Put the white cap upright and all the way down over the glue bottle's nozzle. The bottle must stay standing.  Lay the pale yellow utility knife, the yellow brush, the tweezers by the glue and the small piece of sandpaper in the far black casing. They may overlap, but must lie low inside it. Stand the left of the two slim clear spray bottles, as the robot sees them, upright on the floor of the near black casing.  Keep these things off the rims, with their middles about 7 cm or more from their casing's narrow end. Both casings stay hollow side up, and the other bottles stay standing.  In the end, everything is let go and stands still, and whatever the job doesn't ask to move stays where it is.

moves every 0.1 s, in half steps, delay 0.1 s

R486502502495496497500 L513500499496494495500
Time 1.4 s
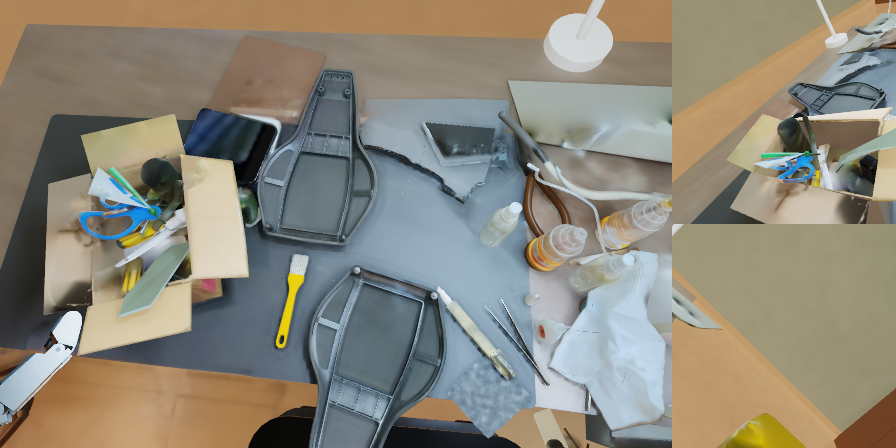C571 R626596231510536593400503509114e615595145 L400597266509537592599502490114e362580204

R480502508489492495500 L526502498493486493500
R452504516480482491500 L554502496487472484500e522524472
R429506521472474485500 L578504494481462475500e539536459
R408508526465468480500 L596502492476454468500
R396510530461464480500 L606504491473448466500
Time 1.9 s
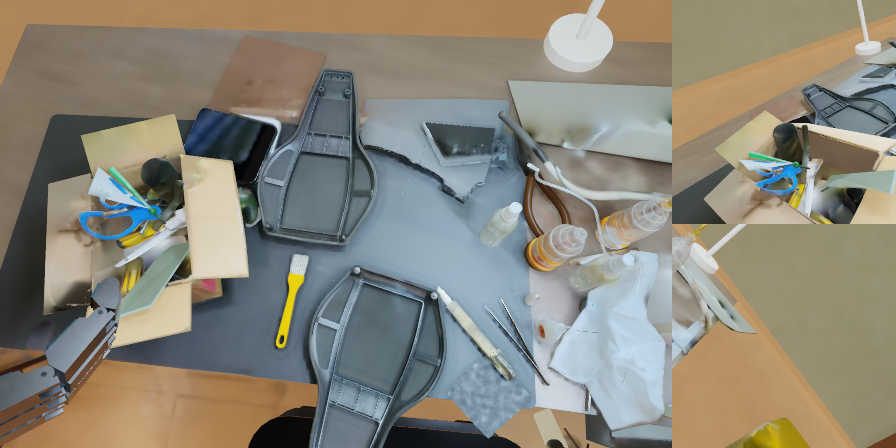C571 R609597235498555583401513489114e619595141 L416598264490551585596484521114e374587195

R392508529461462480500 L612504493474446464500
R393508530459462478500 L612504493474446464500
R395508531459464478500 L611506492474446464500
R393510530459464481500 L611506492473446466500
R392512532459464481500 L611506492473446466500
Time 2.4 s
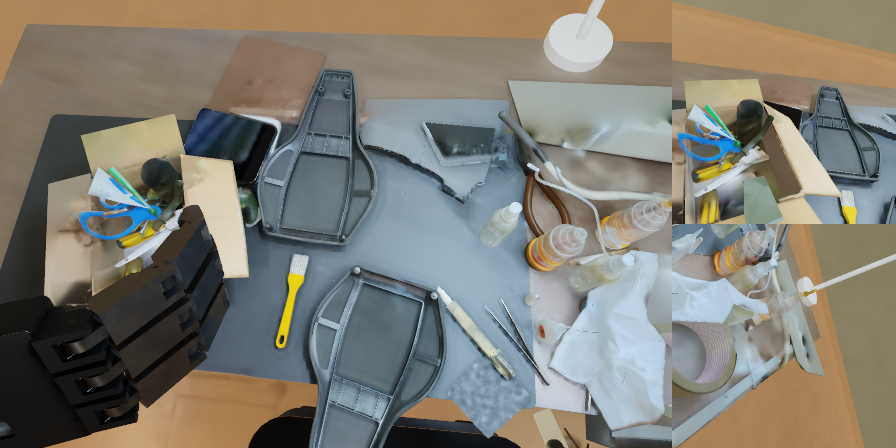C571 R578599242488584553416520449114e624593138 L444599263473577558563469571114e409593173

R392512532458462480500 L609506491472446463500
R391510531458462480500 L610506489471446465500
R391510531458464483500 L612506490471444465500e591422378
R399510529462466485500 L613506489469444464500e503456380
R408508526466470489500 L611508488471446465500
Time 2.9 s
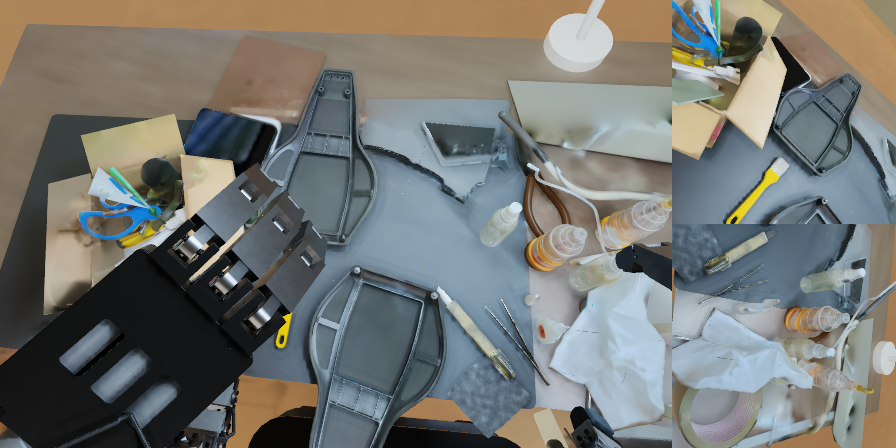C571 R552602249496598517440511421114e618595141 L470600261479594526513477596114e439580148

R437506517475480494500e416500505 L601508488475450470500
R456504511483488500500e441498505 L593504489478456472500e467510491
R481504506493494500500 L566502493485470480500e440542529
R496504502 L545502492489482485500
R503504502 L522500496496492495500
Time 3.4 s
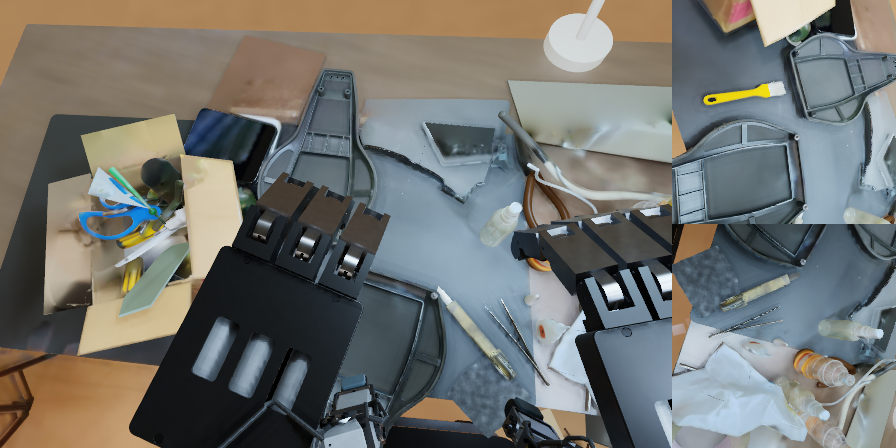C571 R538602252500600501452501412114e602595143 L494602258501600499470501595114e431580139

R505504503 L506498502e488510514
R505506503 L504498501e491508509
R503506502 L504498498
hold
L503500500
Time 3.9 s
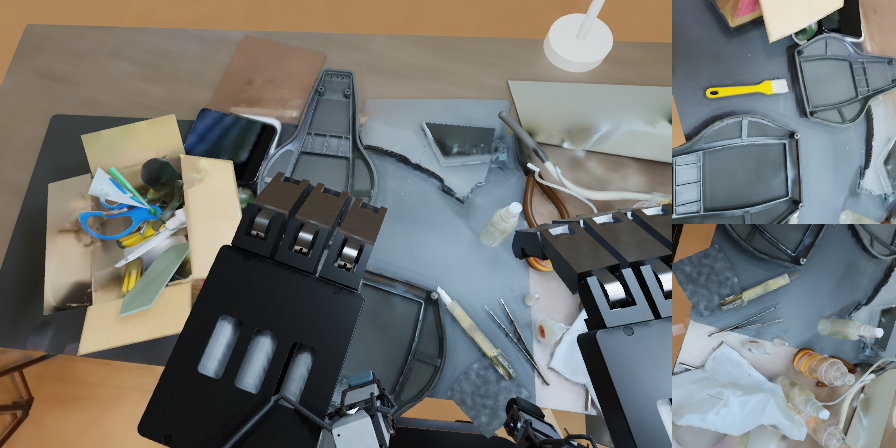C571 R539602252500600501452501412114e600595142 L494602258500600499469501595114e428583142

L503498500
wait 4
R502504497495508507494
R500508493494514513494
R501516488488528524496
R499522484481540533494
R498528479477546540496
R499528477475550543495
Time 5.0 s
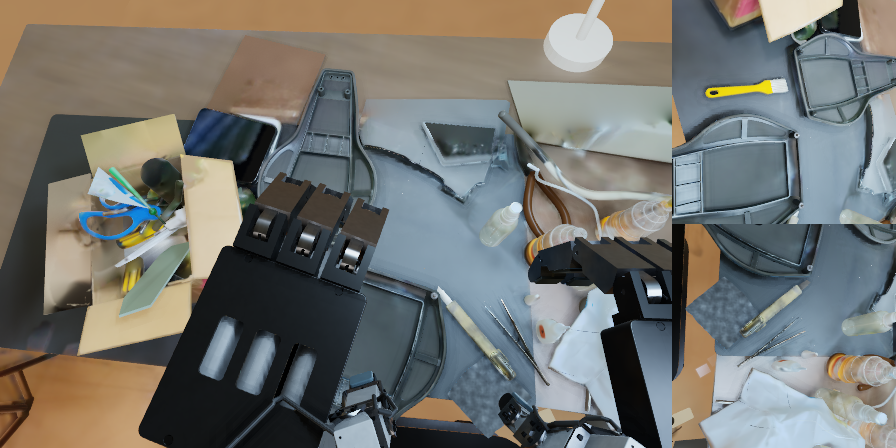C571 R539607249472596491432474431096e590592139 L494602258500600499469501595114e428583142

R500530476473552545496
R497528476475554546494
R497530476475552543496e448480505
R497530476473552545494e458484515
R499530477475552546496
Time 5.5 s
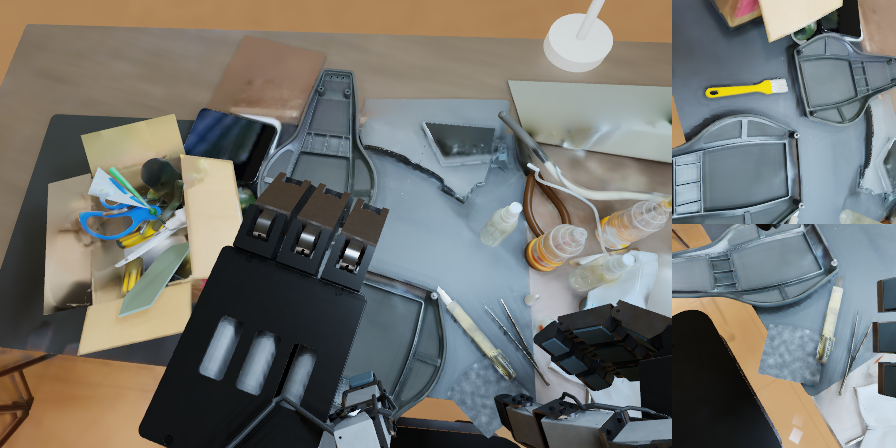C571 R539615243431572495430432479086e574586136 L494602258500600499469501595114e428583142

R497530476475552546495
R497530476473552545496e470486515
R498530474473550545494e482494522
R499530477475550546496
R499530477475552546494
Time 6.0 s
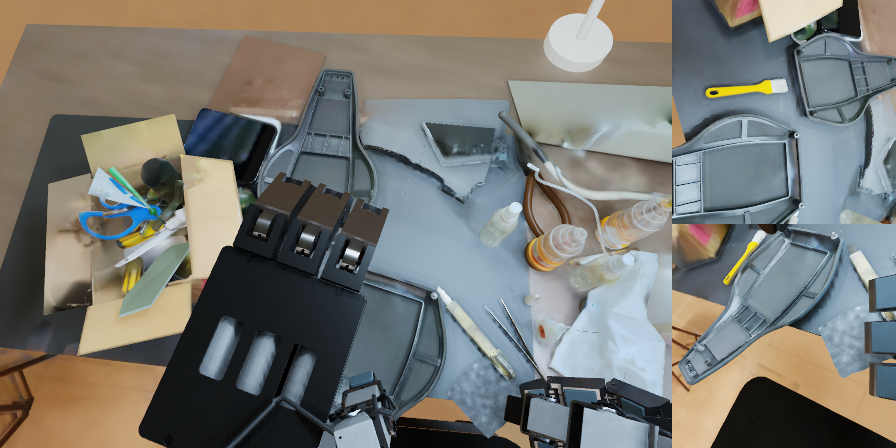C571 R539623238411541519463410521071e566582138 L494602258500600499469501595114e428583142

R493532465477546540489e493494500
R491532457479540537486e509504491
R490546449486526524500
R489558446491514513500
R491578464495506507492e547526482
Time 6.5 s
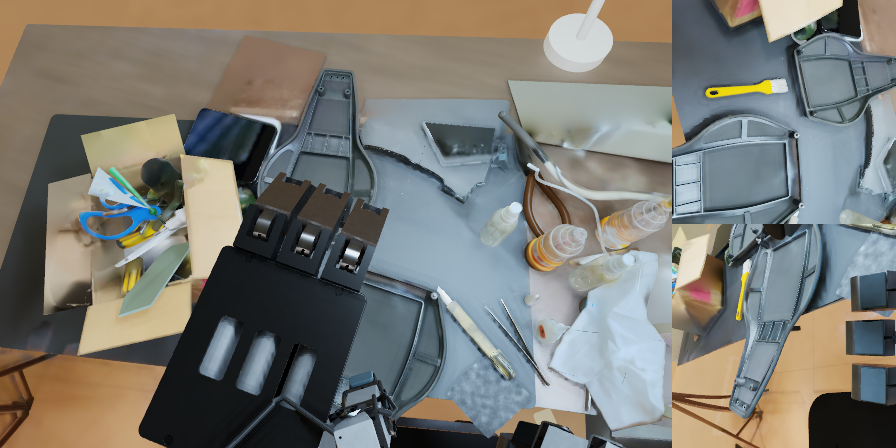C571 R537634227414517547506410544056e566581135 L494602258500600499469501595114e428583142

R497596480499500502492e560538501
R502592497500498500496
R503578510500500500494
R502552511
R500528510e515512518
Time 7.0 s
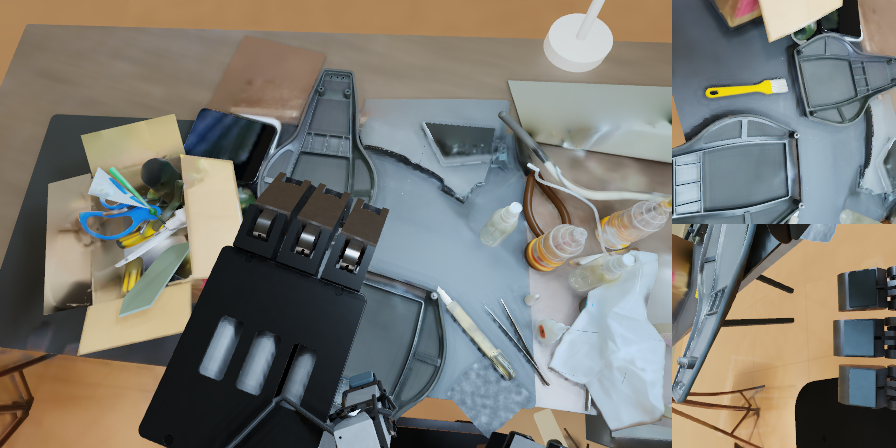C571 R536656225414517547507411545041e574585135 L494602258500600499469501595114e428583142

R501512506e513508509
R503504502
hold
hold
hold
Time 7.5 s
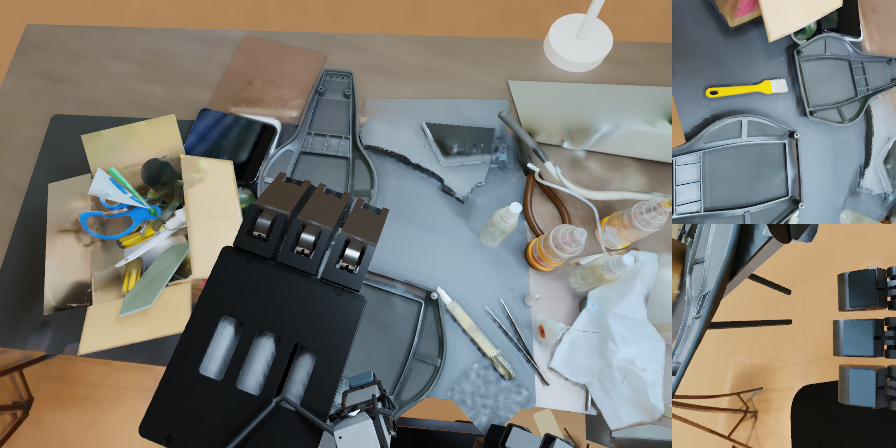C571 R536657226414517548508411545041e575587137 L494602258500600499469501595114e428583142

R499500504
R499500509
R500500514
R499502522
R499502526501500498495
R499502526501498498495
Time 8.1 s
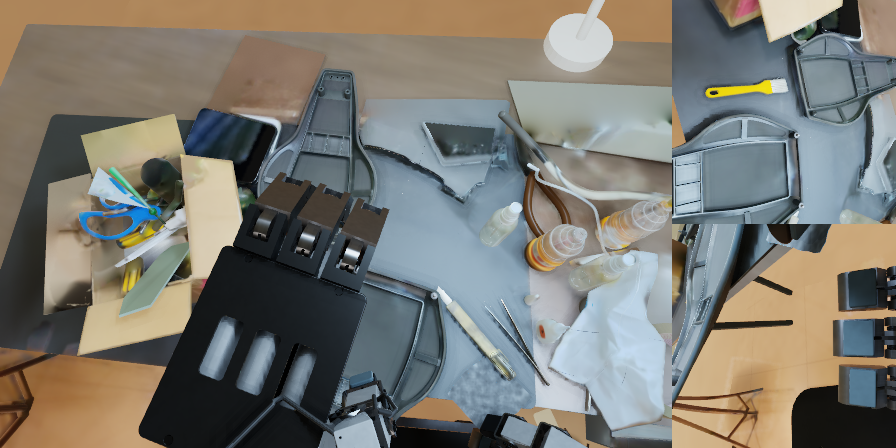C571 R535657230414517547507411544035e574587140 L494602258500600499469501595114e428583142

R498502520500498500494
R500500514500500500493
R498500506500500500491
R499502502500500500489
R500502500500500500493
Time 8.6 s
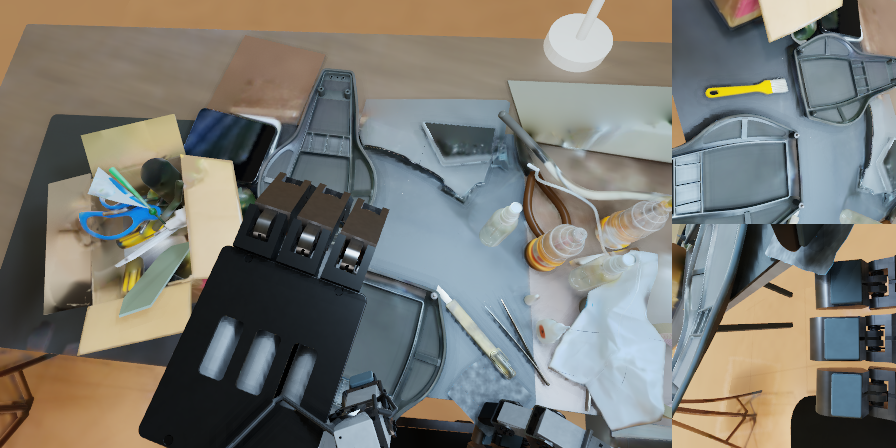C571 R535657234413517547507410544018e574587144 L494602258500600499469501595114e428583142

R500500500500500500491
hold
hold
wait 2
R500500500500500500495
R500500500500500500495
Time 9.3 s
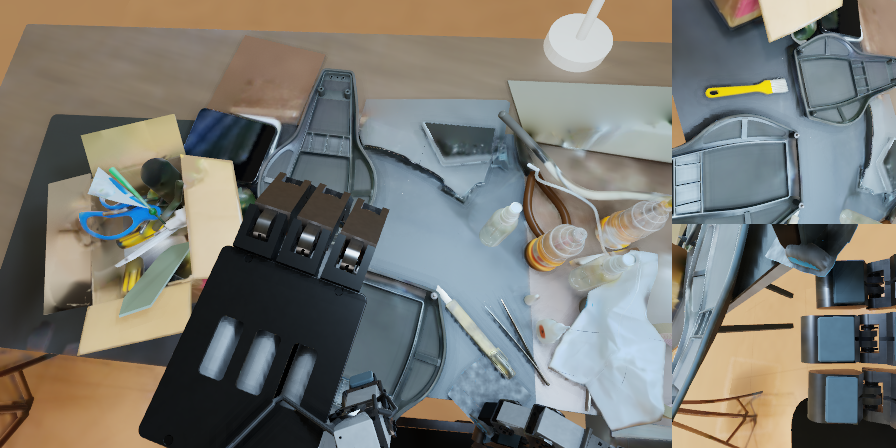C571 R535657234413517547507410544003e574587144 L494602258500600499469501595114e428583142

hold
hold
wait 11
R503500492
R505500486
R510502472
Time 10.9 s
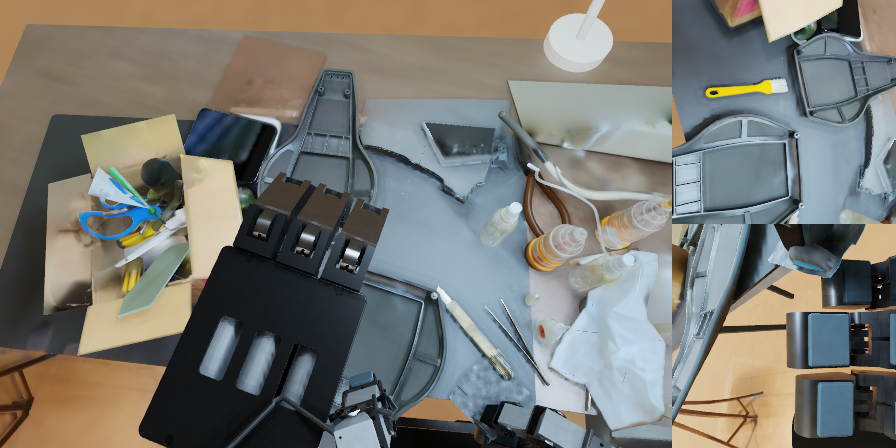C571 R535657234413516547507410543000e574587143 L494602258500600499469501595114e428583142

R513500460
R516496453
R517494451
R514480459
R511466466
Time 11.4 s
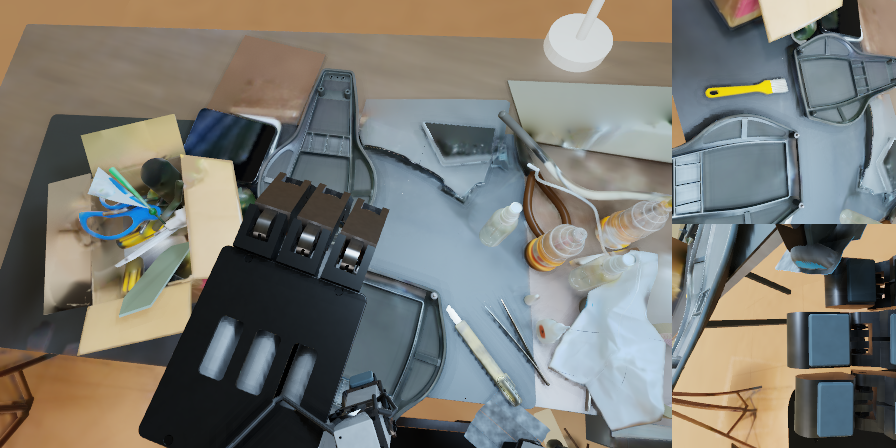C571 R540655222414517548507411544000e577586132 L494602258500600499469501595114e428583142

R507458476
R506454485
R504464491
R502478494e513506502
R501490498e514508505
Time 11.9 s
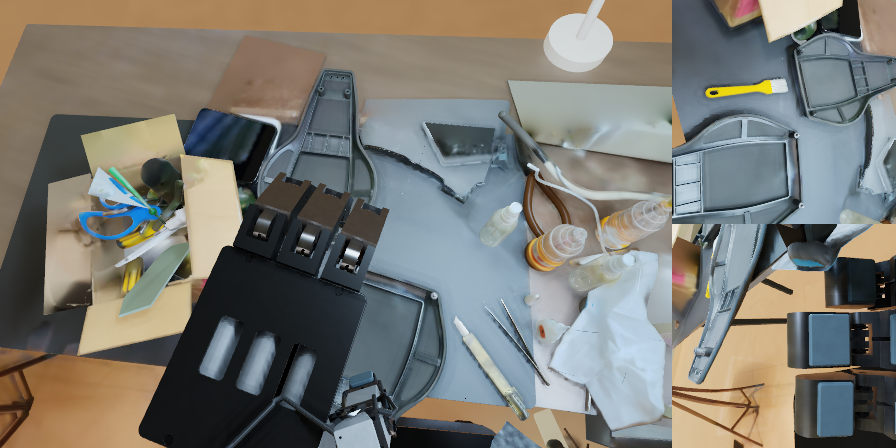C571 R541646217414517547507411545000e578585127 L494602258500600499469501595114e428583142

hold
hold
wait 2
R499490502
R500482500
R499466502503498500500
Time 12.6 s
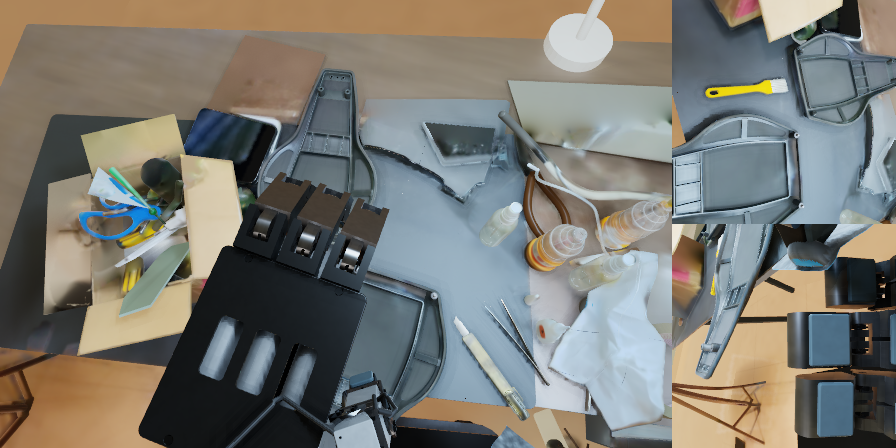C571 R542644217414517547506411544000e579586128 L494602258500600499469501595114e428583143

R495452504504496498500 Le480514518
R487452515513488495500e515510510 Le474518523
R480454525525482493500e532518513
R471464534535472488500
R467472540542464485500
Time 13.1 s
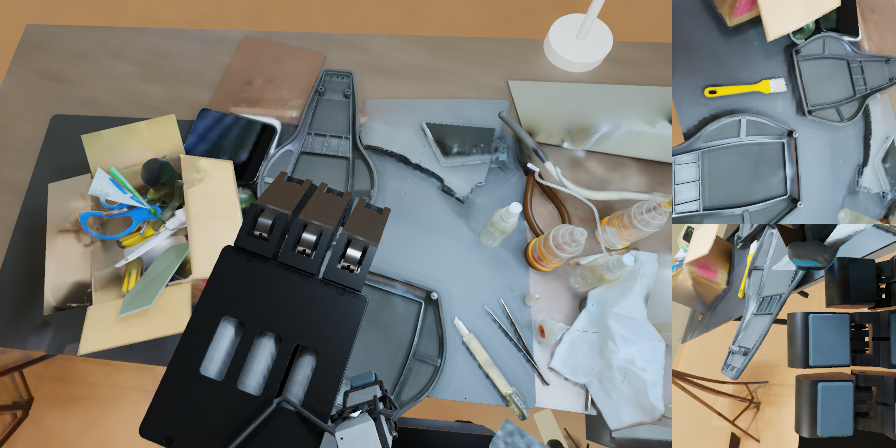C571 R538633221409515540498405532000e582588129 L494601258501600500469500595114e425585145

R463474545545462485500 Le472518527
R461474546546462483500 Le469520530
R462474544546460483500
R463474545546460483500
R461474546546462483500 L497498500500502497479
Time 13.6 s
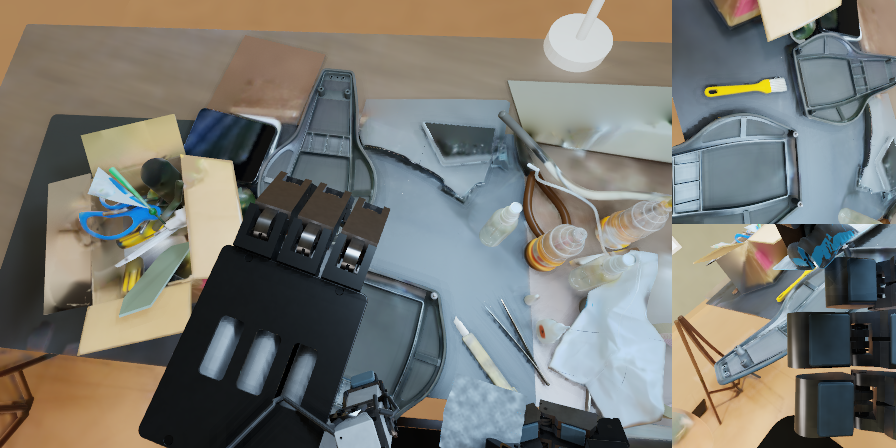C571 R526624234402519509480404481000e599594137 L494601259501600500469501595114e422587148

R462476547546462483500 L495494504497500493479e478512521
R462474547546460483500 L489482509493500483478e478512521
R462474547546460483500 L480472515490500473474
R464474548546462483500 L477464516485500465478
R462474547547462482500 L473458518483500461474
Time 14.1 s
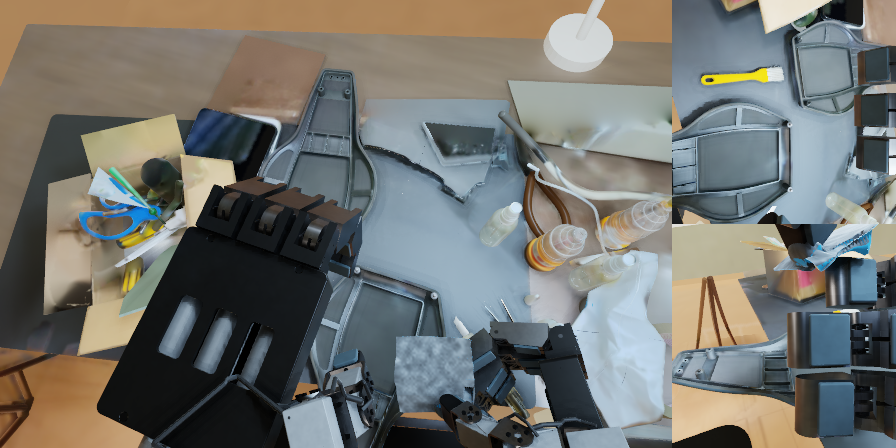C571 R515617246407534485483425436000e612596155 L490595261520598493471513595039e418589151

R461474546547460482500 L481470513484502464500
R461476548547460482500 L485478511486502468500
R466478545543464484500e514480581 L494498505491502479500
R470478540539468486500e505478569 L504514501494502488500
R480488528528478488500 L511516495496502495500
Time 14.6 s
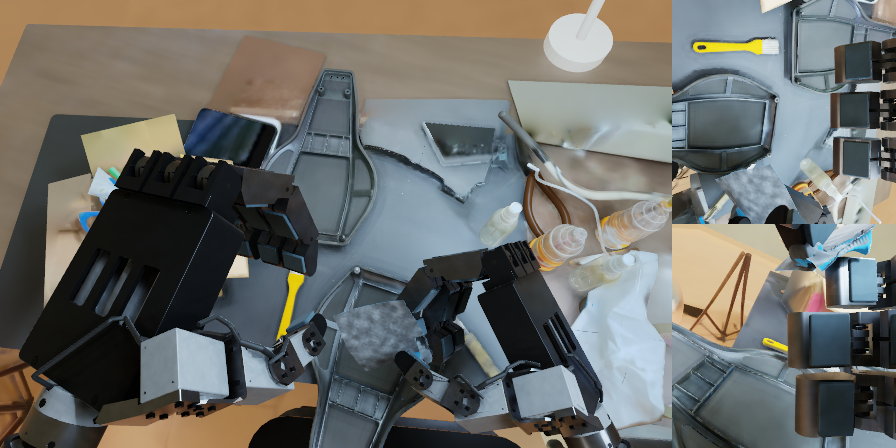C571 R505610258420554474503459409000e618592176 L486590265544589485475528593043e411592157

R489494519519488491500 L510518492
R493494507508494496500 L506512495
Re496502495 L504506498
Re496504492 L504504498
L505504496
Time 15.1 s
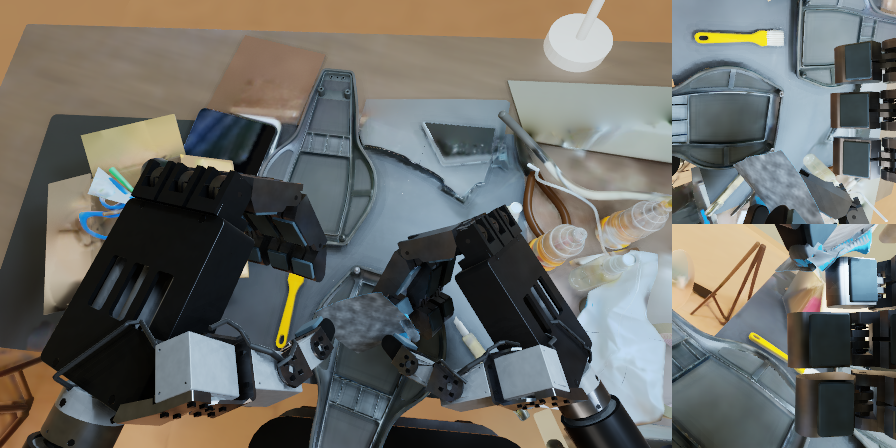C571 R503608260424560474506467406000e619590183 L487592264544588484476529593043e413591154

L505504496
L504504498
hold
hold
hold
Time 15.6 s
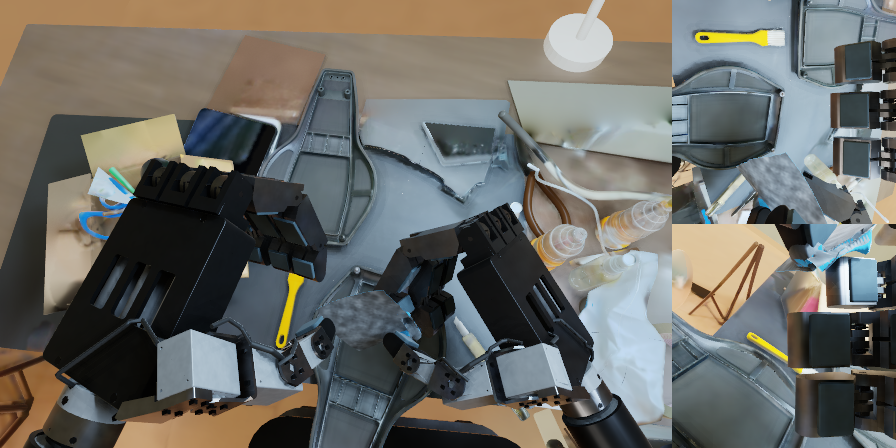C571 R503609260424560474506467406000e619590183 L487592264544588484476529593043e412592155

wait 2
L505510503498504499500
L510518507496506495500
L515530506495508494500
L519540504495508494500
L518536498497504498493
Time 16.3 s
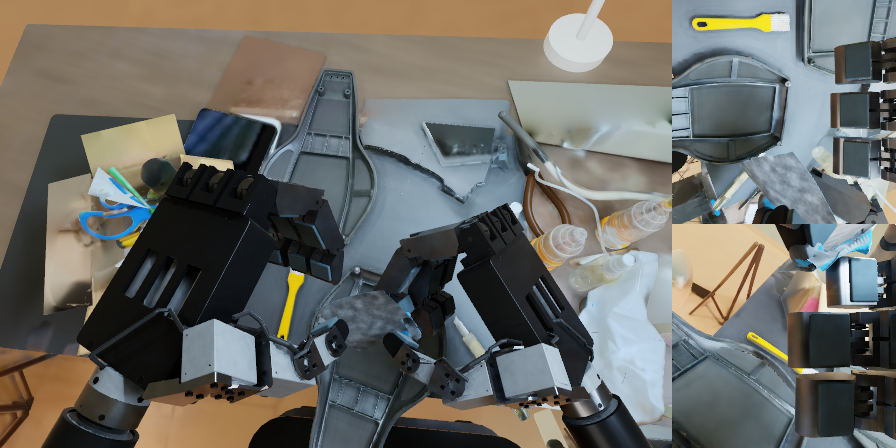C571 R503609260424560474507467406000e619590183 L491598265546586478482533593043e411592158

L516530494500502500493
L511516495500500500488
L505504496500500500486
L501502498500500500490
L500500500500500500487
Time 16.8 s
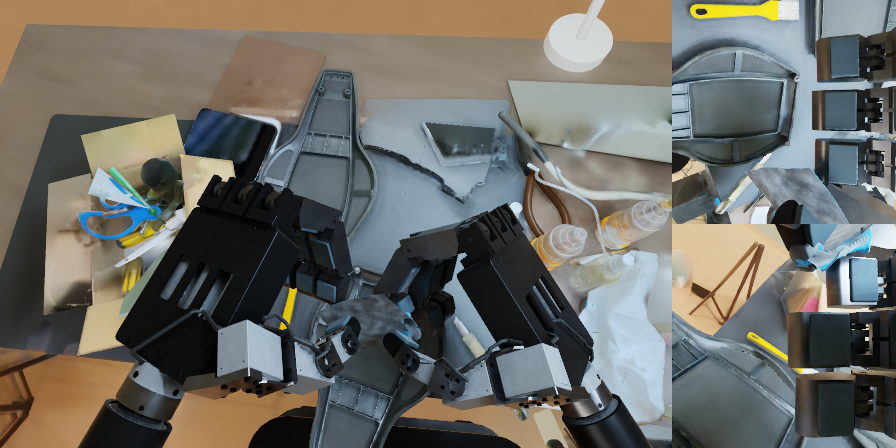C571 R503609260424560474507467406000e619590183 L493603264546586477484534593016e414591155

hold
hold
hold
L500500500500500500493
L500500500500500500493
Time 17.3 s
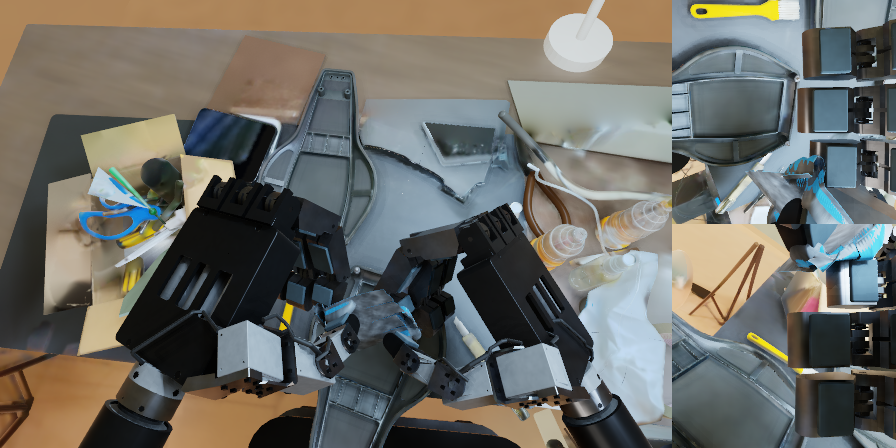C571 R503609260424560474507467406000e619590183 L493603264546586477483534593000e414591155

hold
hold
hold
hold
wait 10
R500500500500500500514
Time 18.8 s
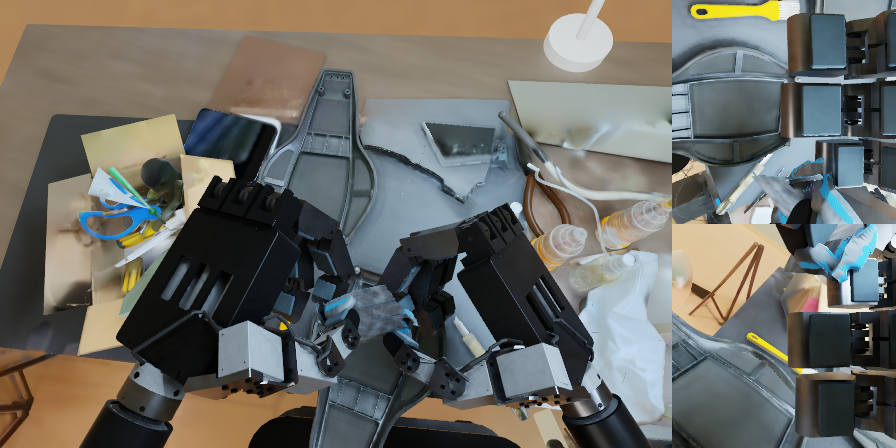C571 R503609260424560474507467406000e619590183 L493603264546586477483534593000e414591155

R500500500500500500514
R500500500500500500506
hold
hold
hold
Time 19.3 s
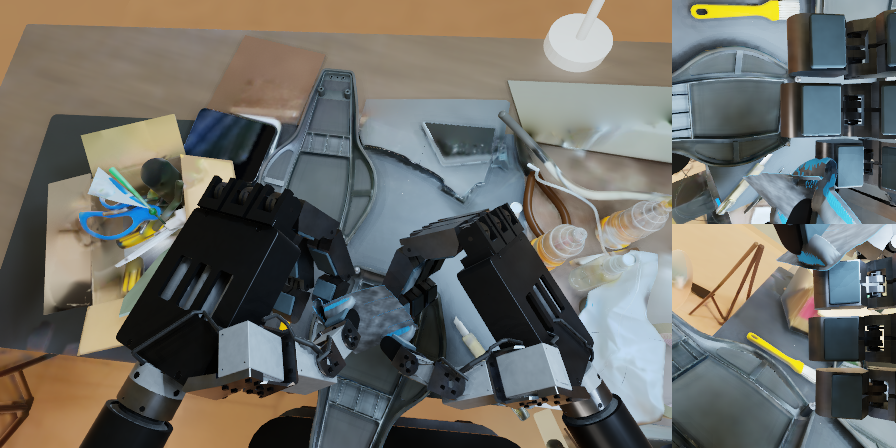C571 R503609260424560474506467406015e619590183 L493603264546586477483534593000e414591155

hold
R500500500500500500514
R500500500500500500514
hold
hold
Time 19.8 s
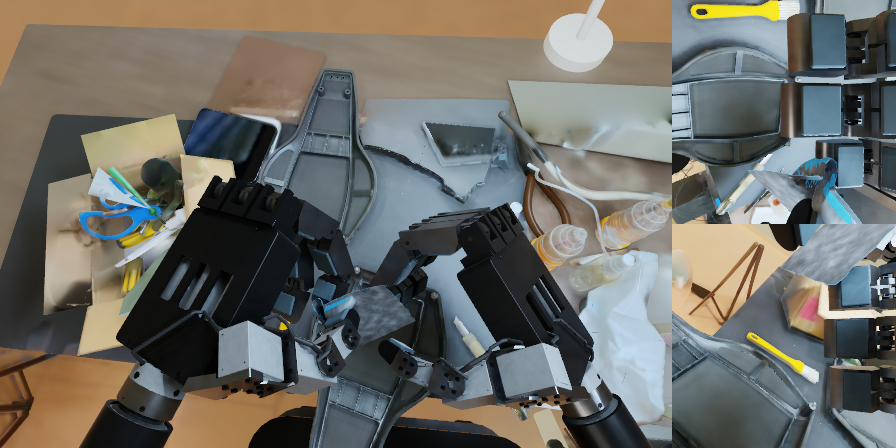C571 R503609260424560474506467406029e619590183 L493603264546586477483534593000e414591155

hold
hold
hold
R500500500500500500508
R500500500500500500508
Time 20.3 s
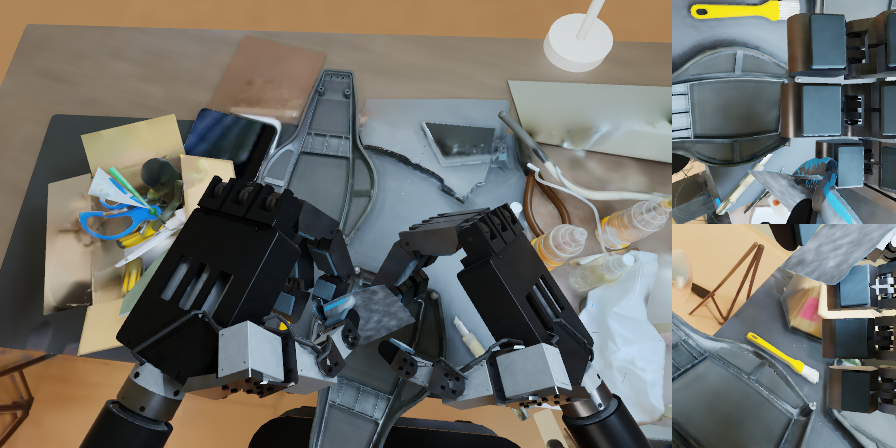C571 R503609260424560474507467406032e619590183 L493603264546586477483534593000e414591155

hold
hold
hold
hold
R510500500
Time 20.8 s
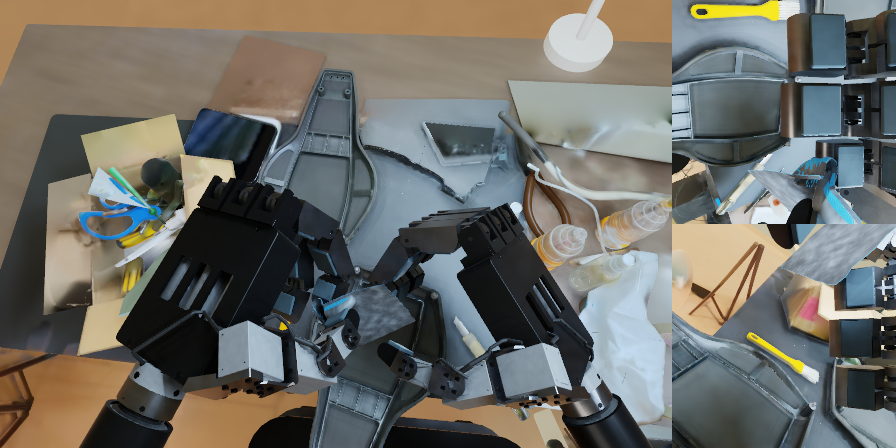C571 R503609260424560474507467406036e619590183 L493603264546586477483534593000e414591155

R518500498 L498500499
R538498498 L487506498
R555496495e541502470 L477512498502500501500
R561498489495506504506e538510446 L469522523508502513500
R565504484489512505506 L463528545513502524500
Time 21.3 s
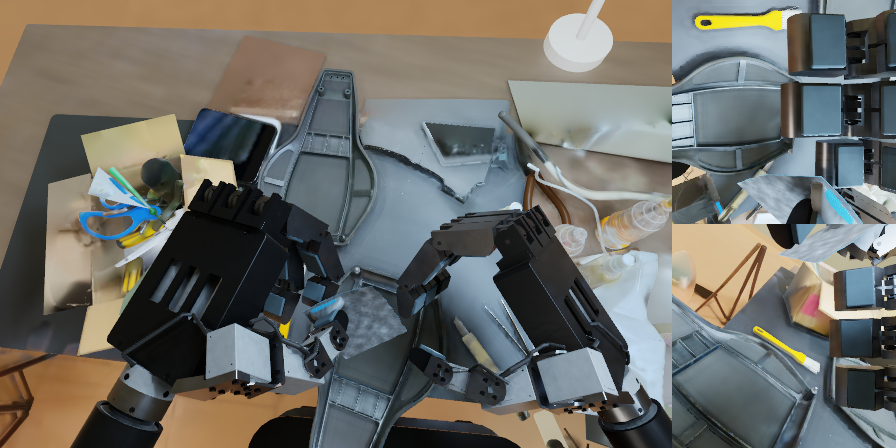C571 R514608259423558474505466406041e625591175 L489606265543588479483531593000e412592158

R552510471476524510508 L471528580521502537500
R542516464464534516508 L480528605527504546500
R533518453456542525508 L483526618530504548500
R528524446450548526506 L485526622532504549500
R523524446447548526508 L487526620532504549500
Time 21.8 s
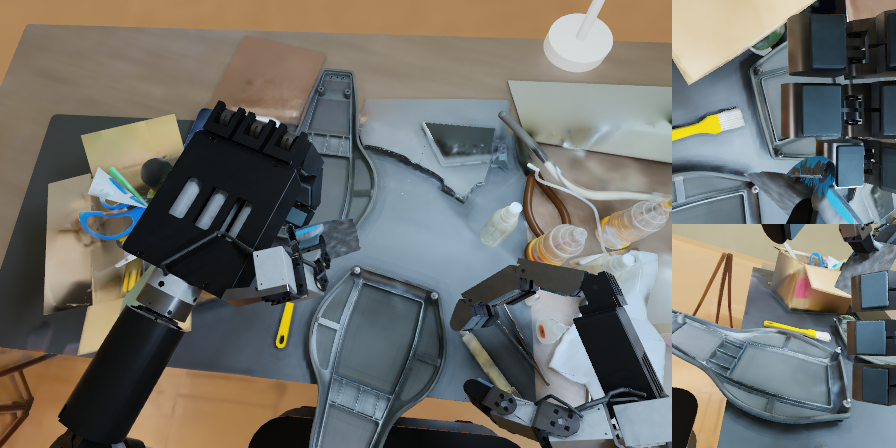C571 R526613249410540486483437424056e618594147 L482615293501600502479499598000e418590176

R525522447449550528507 L487524620530504548500
R525524447449550528508 L493526615528504544500e601442576
R522522447450550526507 L495526611526504543500
R524526448450550526509 L499528585518502530500
R523530453450548526508 L495536563514502522500
